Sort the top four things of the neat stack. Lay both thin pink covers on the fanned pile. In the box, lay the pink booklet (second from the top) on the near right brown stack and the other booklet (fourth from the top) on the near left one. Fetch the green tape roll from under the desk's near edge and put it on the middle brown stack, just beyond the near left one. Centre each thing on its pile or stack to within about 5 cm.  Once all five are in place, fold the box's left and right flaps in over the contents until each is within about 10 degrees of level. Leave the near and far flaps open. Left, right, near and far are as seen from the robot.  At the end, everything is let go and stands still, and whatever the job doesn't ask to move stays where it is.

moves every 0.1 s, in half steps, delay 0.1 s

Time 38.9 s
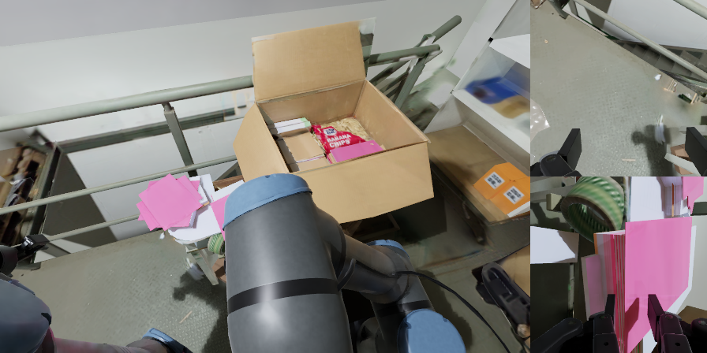C553 R484696333468557575477418553030 L339666305470589535563491577088

R498500500500500500470
R500500500500500500470
R500500500500500500471
R500500500500500500486
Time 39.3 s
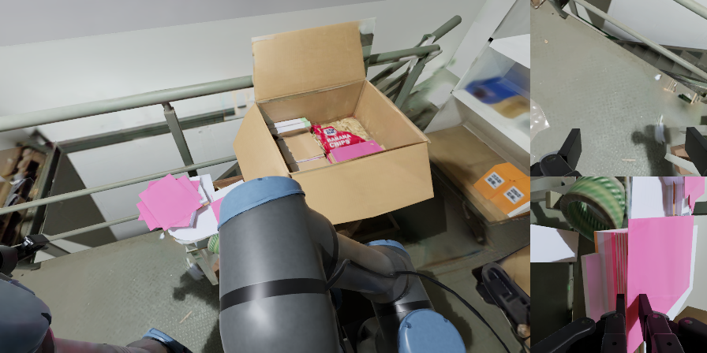C553 R484695333468558575477418553011 L339666305470589535563491577088

R500500500500500500489
R500500500500500500489
R500500500500500500489
hold
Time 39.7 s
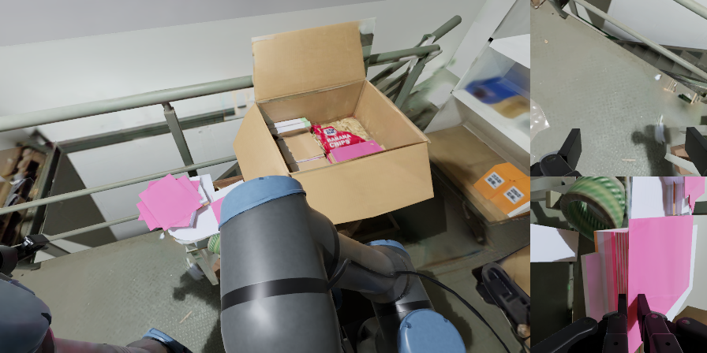C553 R484695333468558575477418553011 L339666305470589535563491577088

hold
hold
hold
R500482500
R500462500502500500490
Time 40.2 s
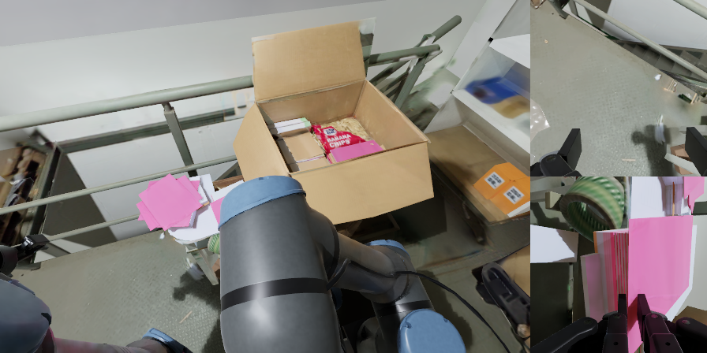C553 R484695333468558575477418553011 L339666305470589535563491577088

R497430508
R493414514504500502490
R488402527504500502491
R484402533504500502493
